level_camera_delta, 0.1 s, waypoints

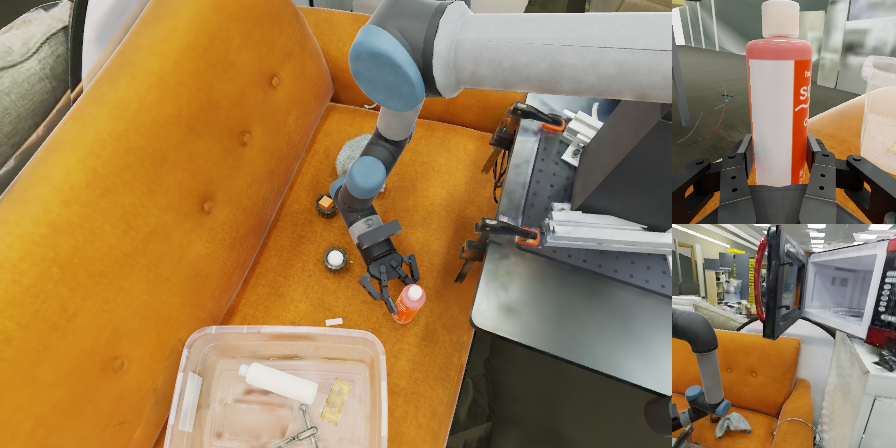R 144 1021 313, 43 15 -89, -90 -6 -44, 43. Camera 1102, 0 90 44, 100 0 0

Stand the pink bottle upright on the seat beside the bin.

R507505497500501497483
